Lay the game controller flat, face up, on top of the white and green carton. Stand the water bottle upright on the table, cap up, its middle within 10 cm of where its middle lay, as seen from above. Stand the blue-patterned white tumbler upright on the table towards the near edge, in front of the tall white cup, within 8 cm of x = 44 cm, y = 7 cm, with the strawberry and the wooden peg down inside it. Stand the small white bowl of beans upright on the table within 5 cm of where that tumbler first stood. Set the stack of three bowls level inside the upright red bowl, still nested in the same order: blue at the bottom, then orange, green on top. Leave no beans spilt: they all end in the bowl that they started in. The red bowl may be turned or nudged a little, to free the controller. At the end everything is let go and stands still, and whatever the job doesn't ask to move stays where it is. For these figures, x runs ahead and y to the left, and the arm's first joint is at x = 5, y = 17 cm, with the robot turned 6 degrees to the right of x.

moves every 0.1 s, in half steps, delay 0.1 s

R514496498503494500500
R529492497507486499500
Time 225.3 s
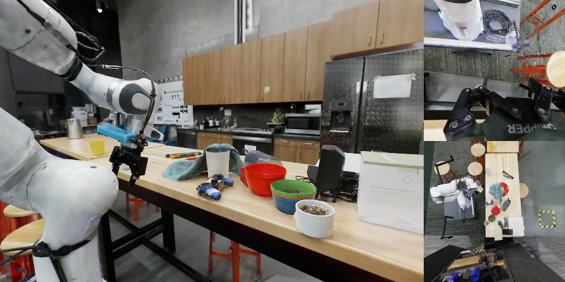C509 R420560413468593484416480551088e405465314

R557484493511474498495
R580474492517464498495
R607464490524452498491
R624456488529444497495
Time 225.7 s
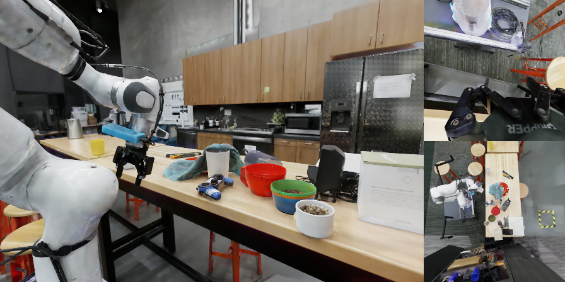C509 R429559412471595485409478536082e406465314

R639450484533434495490
R646448483536428496494
R648448482536426496489
R648450482536424496493
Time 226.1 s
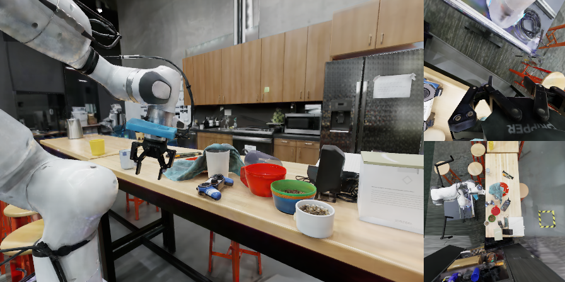C509 R449553411476597492403476499070e409465312

R648452482536424496487
R646454483537422494492
R647456487537422494488
R648460492537422494494
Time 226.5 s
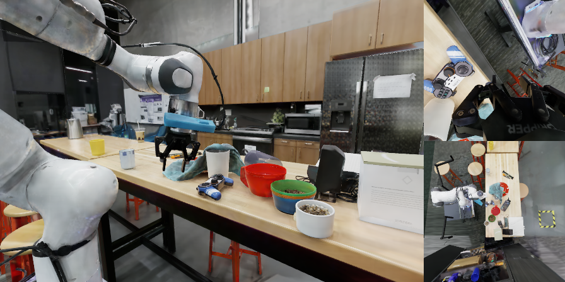C509 R470547407479598502410482460055e414466309

R644466496534426494500
R638472498532430494500
R621482499525440495500
R608488500520450493500
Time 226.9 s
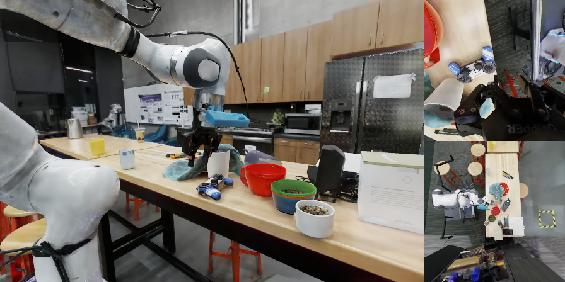C509 R489543404479597512430493429050e421467309

R582498504513464494500
R562506505509474495500
R539506506505482496500
R526504506503488497500
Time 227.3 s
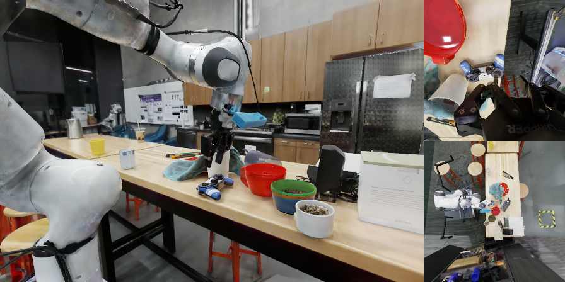C509 R497544404478596514440498420050e426466311

R521498506502494496500
R518496506503496497500
R517494504
R517494504
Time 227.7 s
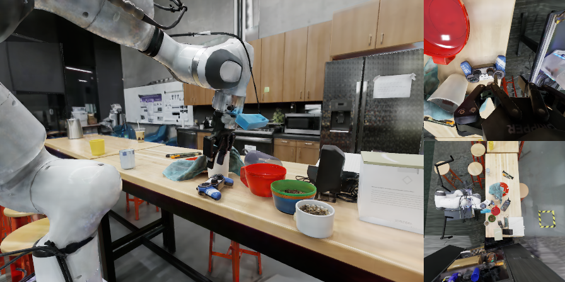C509 R498544404478596514442498419050e427465312

R514496501
R510498502
R504500502
hold
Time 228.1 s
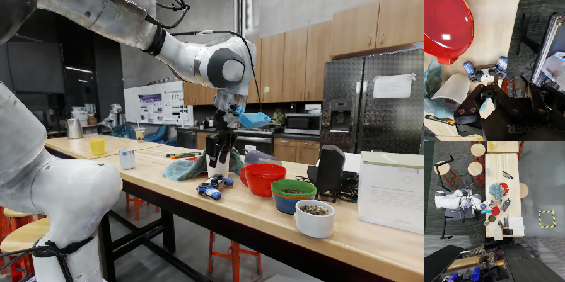C509 R500544405478596515443500418050e428465312

hold
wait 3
R499514498496500493500
R500530497491500487500
R497560500484502475500
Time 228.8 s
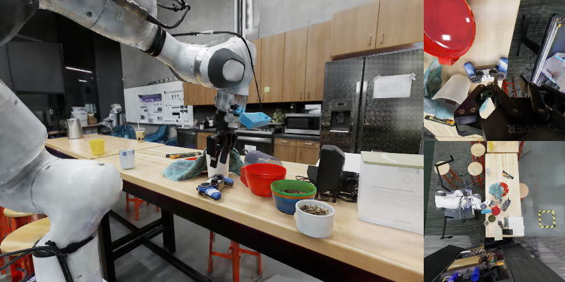C509 R501545404481597514444500417050e428465313

R490586501477504467500
R486600499476506468500
R485608495479506473500
R489596491486506483500
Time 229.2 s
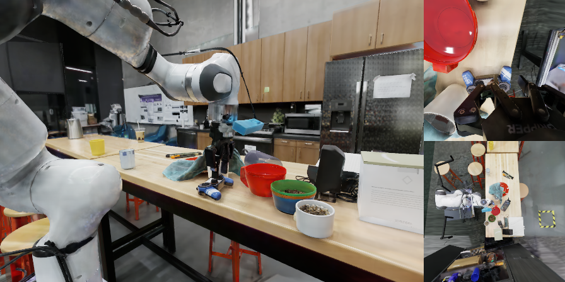C509 R501557406496600503445501417050e427464315

R492580488492506491500
R494560487496508495500
R495544488497508497500
R497530490499508498500
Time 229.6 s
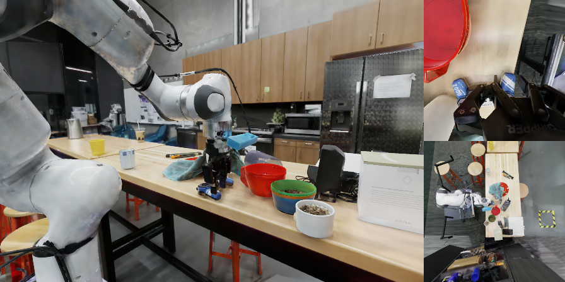C509 R500567406499600500445500417050e427462319

R497518490502506499500
R497512490502506499500
R497508490502506499500
R495508488500506500500
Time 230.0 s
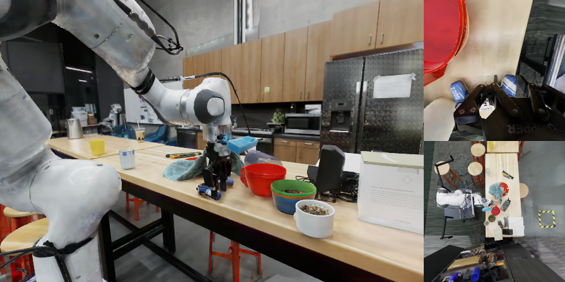C509 R501568406500600500445500417050e427461321

R494508490500506500500
R495506491500506500500
R495504494
R496500498
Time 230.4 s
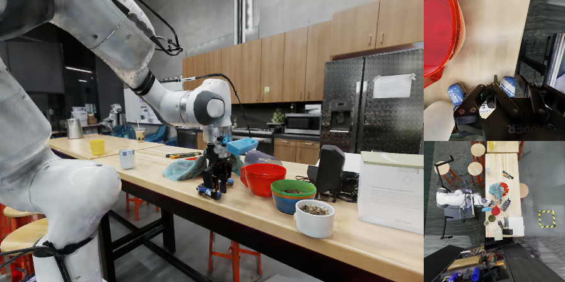C509 R500569404500600500443499418050e427461321

R496496501
R497494503
R497494503
R498496501
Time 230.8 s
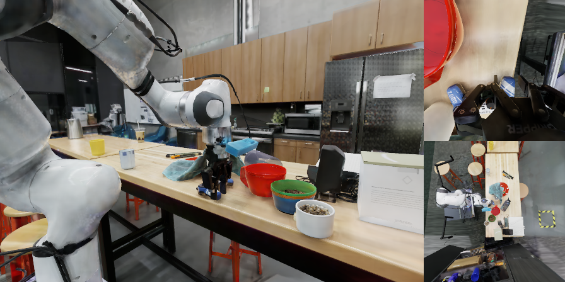C509 R500569405500600500442500418050e426461320

hold
hold
hold
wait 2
R499500498500500500460
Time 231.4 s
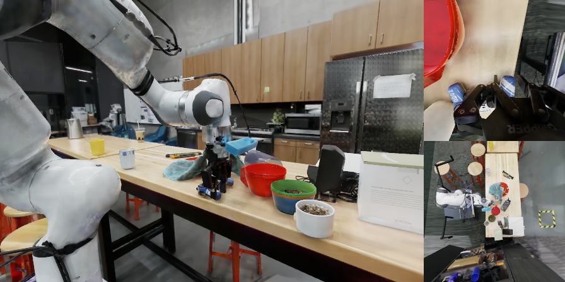C509 R500569405500600500442500418050e426461320

R499500498500500500460
R499500498500500500460
R499500498500500500462
R499500498500500500468
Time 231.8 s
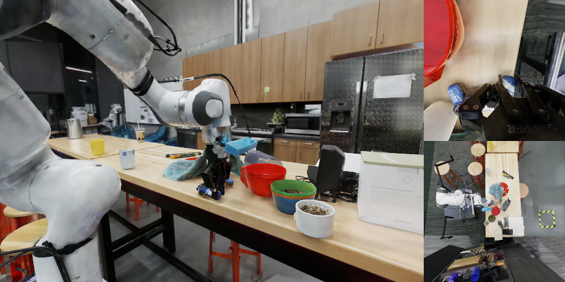C509 R500569405500600500442500418032e426461320

R499500498500500500469
R500500500500500500469
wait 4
R500484500
R500466500
R500434500
R503402500
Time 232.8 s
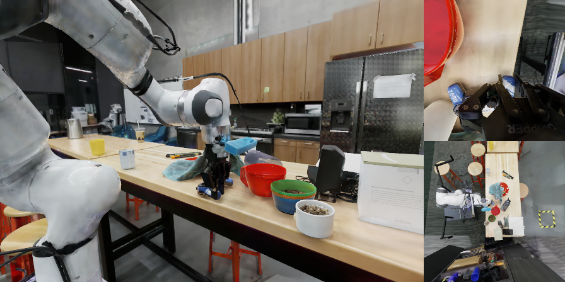C509 R499567404500600499443500418032e425462318

R504384502
R504380505
R501402504
R498424507
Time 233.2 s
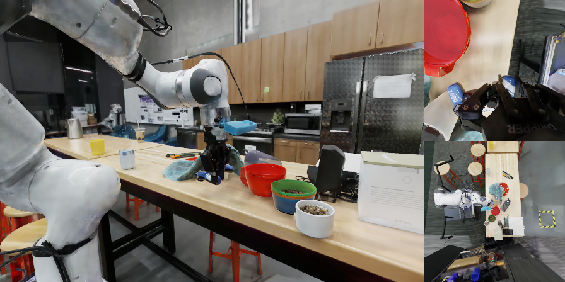C509 R500552403502600499443501418032e423464314

R497454508
R495474510
R496484511
R496488511
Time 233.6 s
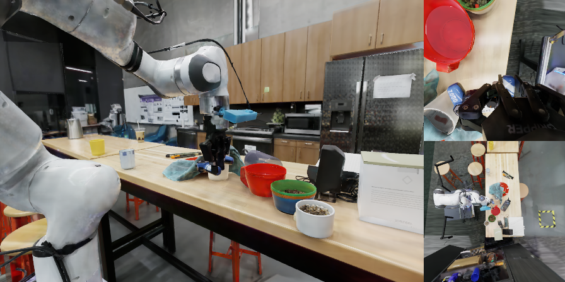C509 R500548403502600500443501418032e422465312

R496488511
R496488511
R499488511
R502492509
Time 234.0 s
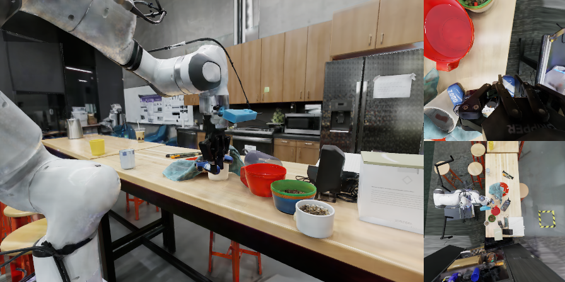C509 R499547404501600501442501419032e422464312

R502498506
R504502505
R503504503
hold
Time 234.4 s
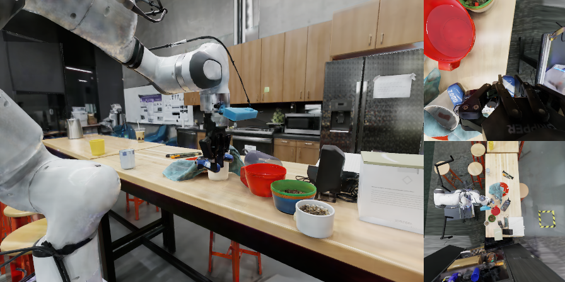C509 R500546404500600500441500419032e422464313

hold
hold
hold
hold
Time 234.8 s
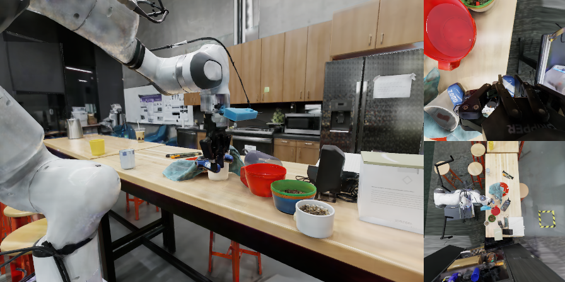C509 R500547405500600499442500418032e422464314

hold
R505486496500504500490
R513472494500506500490
R535450486500520500490
R556434479500530500490
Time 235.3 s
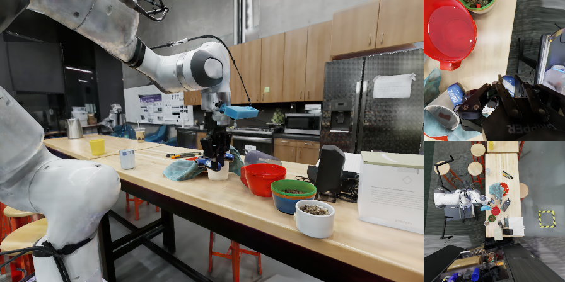C509 R501544404500600500441500419032e423463315

R586420468500548500490
R612414459500562500490
R634410451497574500490
R647410448496582501490
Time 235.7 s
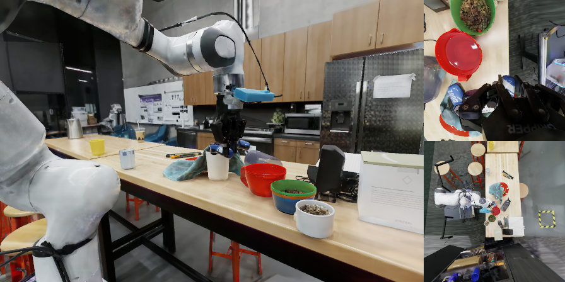C509 R514531399500600503423502436032e424462319

R656410448493586501490
R660412450491588502490
R663414450490588501490
R667416449489588502490
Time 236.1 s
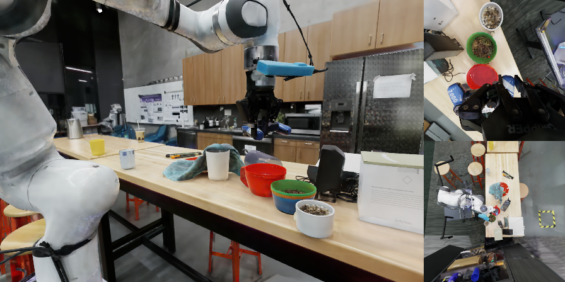C509 R535517391499600505404501471032e429458333

R671420448487590500490
R677424446484592500490
R683436443482592500490
R686452441480592501490
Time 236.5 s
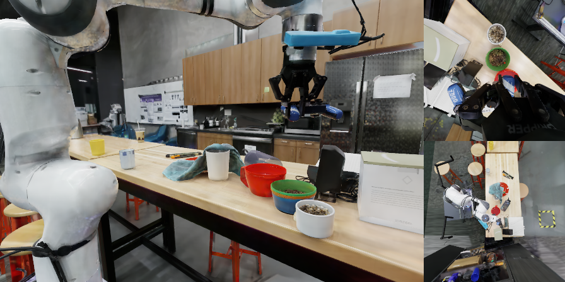C509 R556504384499600509401498514032e443460355

R686488441479590503490
R682510442477582501490
R650506456476560497490
R631514469478546490490
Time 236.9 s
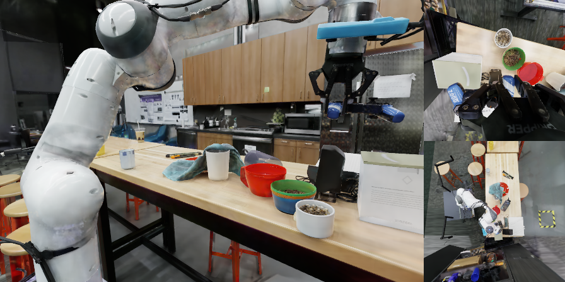C509 R576511374491599508416488553032e465473370

R616512488479540481490e600590478
R582534498484534485490
R557578483489530491490e508516519
R545594467492524494490
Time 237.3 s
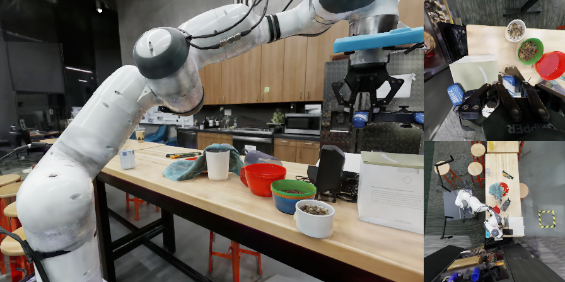C509 R588515377498600502422497562032e477483371

R530596458495522497490
R515574456496518498490
R507552459496516498490
R505534459495514497490
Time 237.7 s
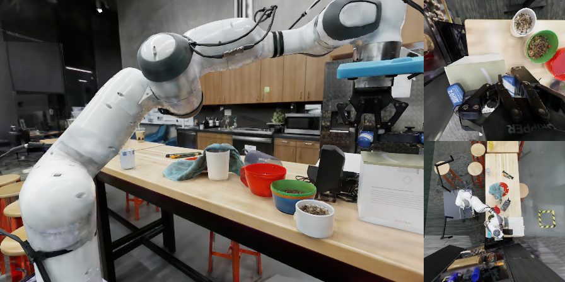C509 R591527377498600502424497565032e477484375

R504522462496512495490
R504518462496512495490
R502516462496512495490
R502512462497512497490
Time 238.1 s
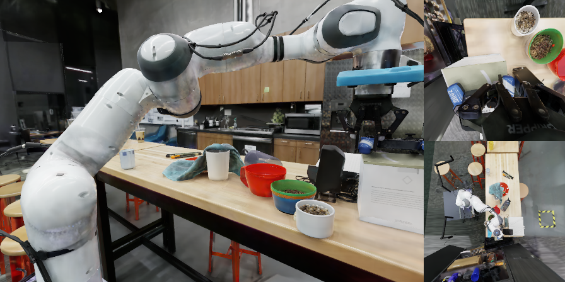C509 R592529376499600501425498566032e476484376

R502508462497510497490
R500508463496510498490
R500508463496510498490
R502508462496510498490
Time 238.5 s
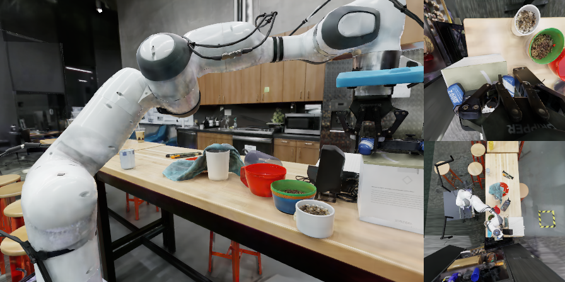C509 R592529376499600501425499566032e475484376

R500508469499510498490
R499506480500508500516
R498504491500506500516
R497502500500504500516
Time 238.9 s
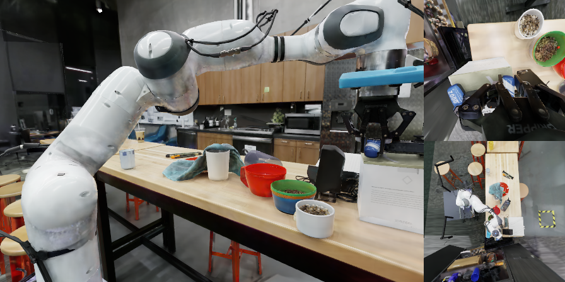C509 R592530371500600500428500569039e474482376

R500504506500502500509
R501504507
R501504504
R501502502
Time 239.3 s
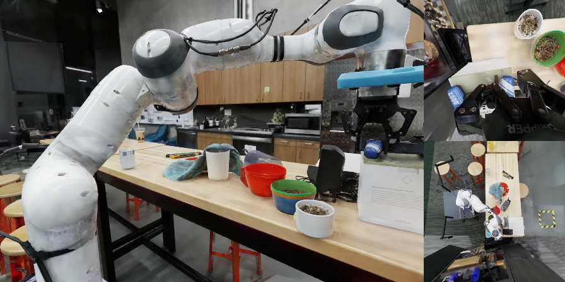C509 R592530372500600500428500570048e474482375

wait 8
R502482499
R502466499
R502434499
R499406498
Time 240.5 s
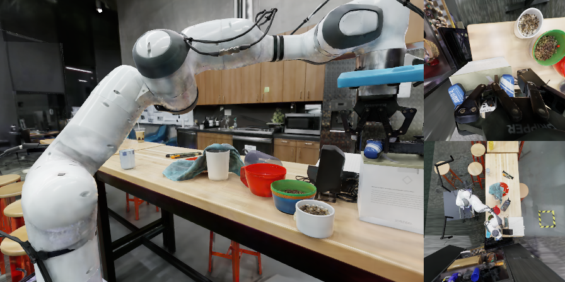C509 R592527372501600499428501570048e474482374

R484394506500496503500
R474396512498492501500
R454432526499486498500
R452468530497486500500
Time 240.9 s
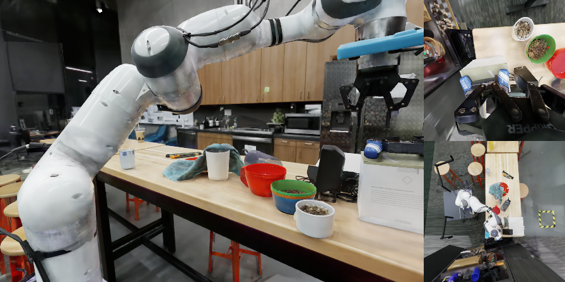C509 R590512372503600499427503568048e474480372

R423492537496480498500
R403518541496474495490
R405532537500474497490
R376556546503468497493e335392436
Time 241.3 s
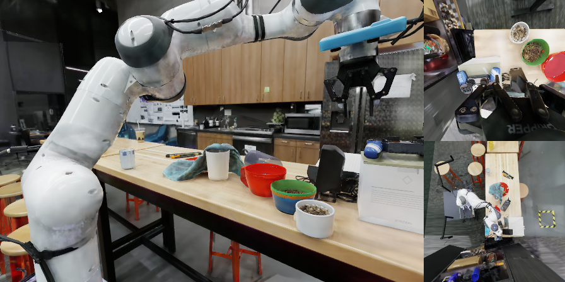C509 R582509377507599493422510562038e461472373

R359582547505464496495
R340602556506460495495
R323620573510456497490
R318622579519452497494
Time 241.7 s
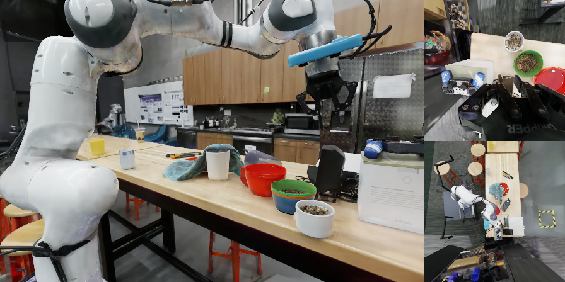C509 R565521382512597481414520547031e442460362

R329602570526456494491
R344582555528460492500
R371570534526470494500e437516328
R395574522517478496500
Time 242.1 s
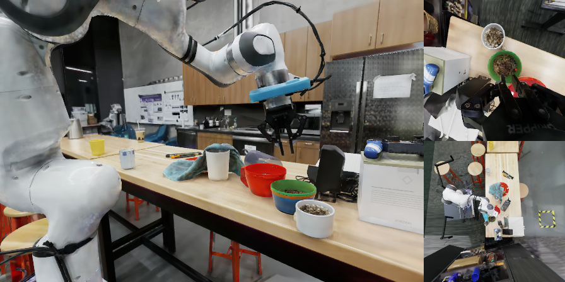C509 R544535393519598489407521528022e432457338

R430570507511488498500
R456562498506494500500
R478542490
R493526485
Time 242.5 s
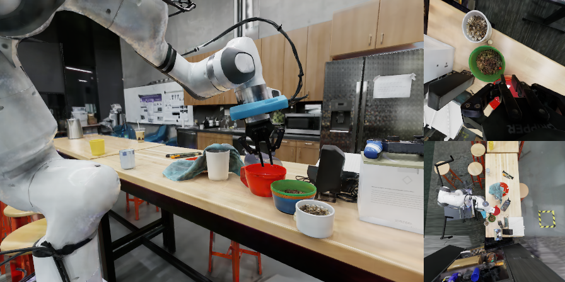C509 R535544396521598495405521522022e428459327

R498514483
R501508483
R500508482
R500508482
R501508483
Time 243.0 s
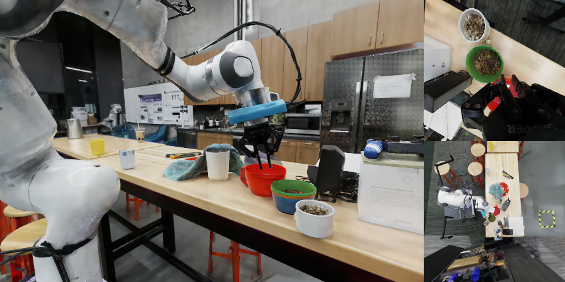C509 R535545396521598495405521523022e428459327

R501506489
R500504494
hold
hold
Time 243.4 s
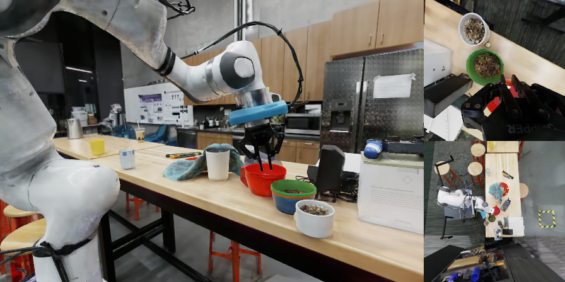C509 R535545394520598495405521524022e428459327

hold
R504516499
R507530499
R514554498
R519572497
R520576499
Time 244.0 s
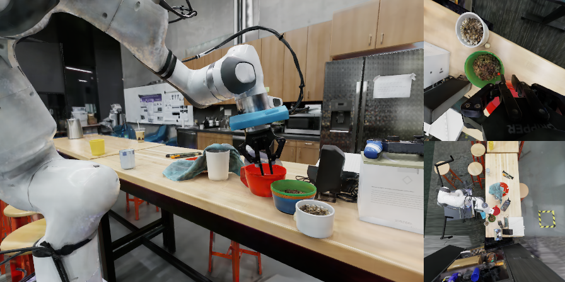C509 R536551393520598497405520525022e428459327

R520570502
R518554503494496500500
R518540506494496500500
R515524505
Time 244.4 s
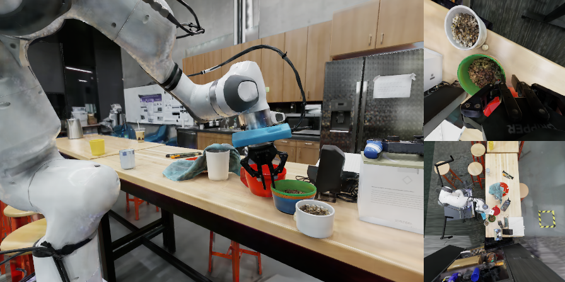C509 R537560392520598496406520526022e430458331

R512514505
R511506504
R510504505
R510502505
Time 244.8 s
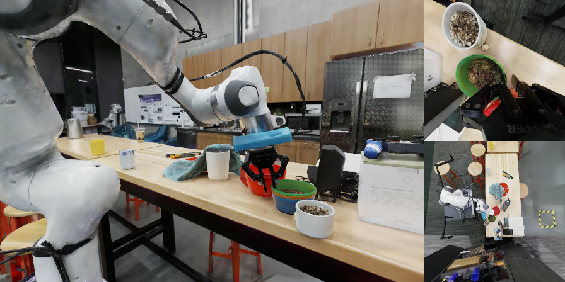C509 R538561392520598495406521526022e431458333

R510502505
R508502503
R508500503
R505498503
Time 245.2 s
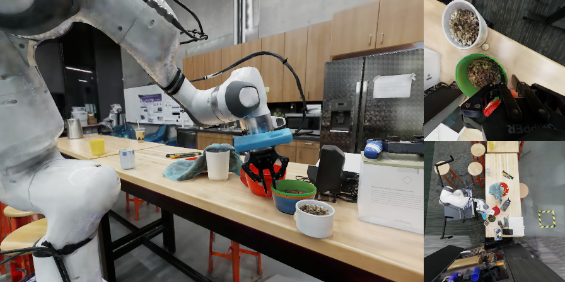C509 R538562393520598495405521524022e432458334

R504496502
hold
hold
hold
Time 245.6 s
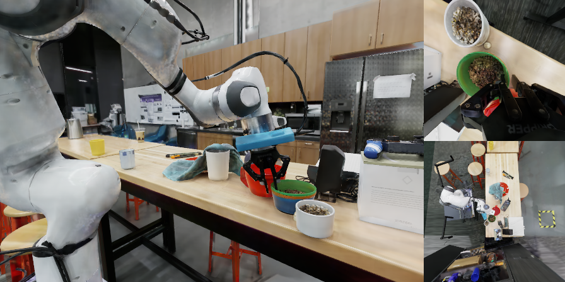C509 R539561393520598494405521524022e432458335

hold
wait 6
R497500500500500500479
R497500500500500500479
R497500500500500500482
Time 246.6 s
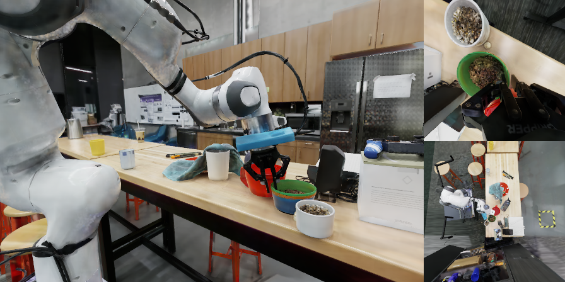C509 R539561393520598494405521524010e432458335

R497500500500500500491
R497500500500500500495
R497500500500500500495
R497500500500500500495
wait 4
R502490493
R507482486
R508464485
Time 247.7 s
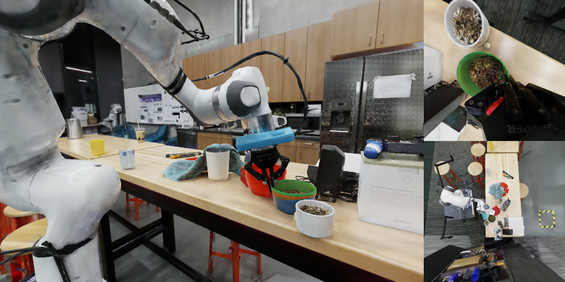C509 R539561393520598494405521524005e432458334

R511450488
R513422491
R513398494
R513384497
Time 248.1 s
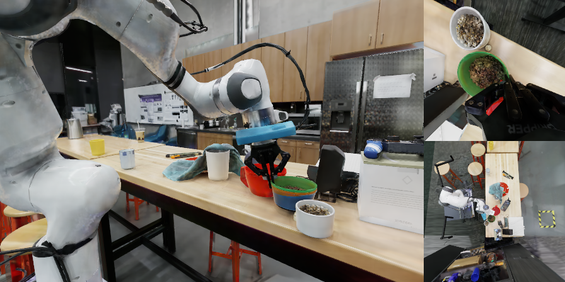C509 R539554391518598495405519525005e431458331

R513380497
R513402497
R511424498
R511454498
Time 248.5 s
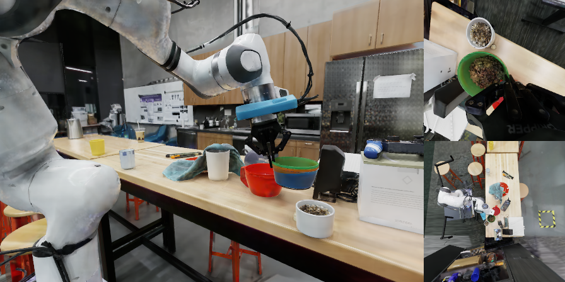C509 R539540391519598495405520524005e429459327

R510474499
R511484501
R510488502
R510488502
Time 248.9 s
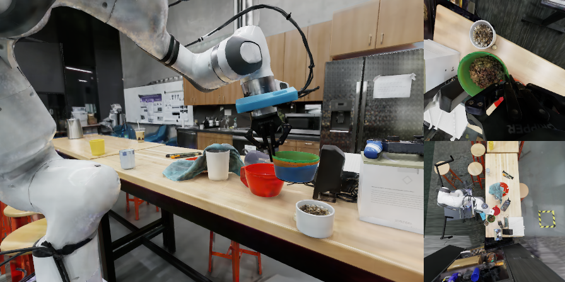C509 R539538391519598495405520524005e428459326

R511488501
R511490501
R510494499
R508498501
R506502500
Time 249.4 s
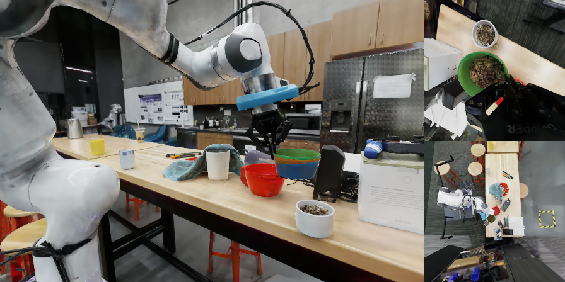C509 R540536391521598495405521524005e428459326

R503504503
hold
hold
hold
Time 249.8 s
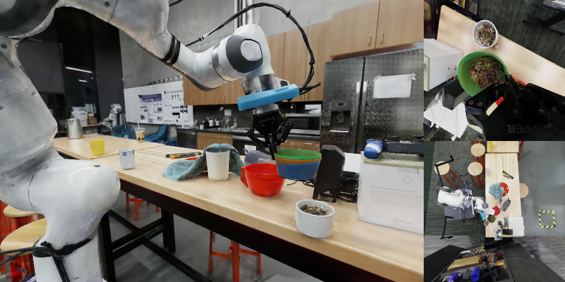C509 R540537391520598494405521524005e428459327

hold
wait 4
R495488512503500503496
R490476525
R481456548502500506496
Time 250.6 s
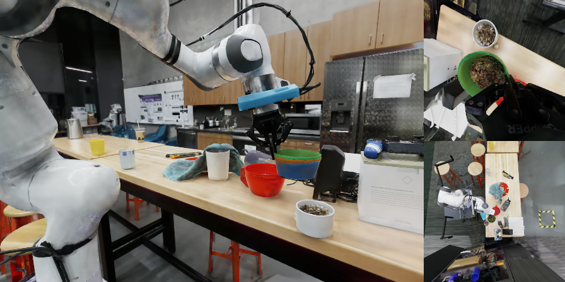C509 R540536392520598495405520524005e428459328

R472438569501500510496
R466420592500500513496
R463408608500500516496
R468410607499502514496
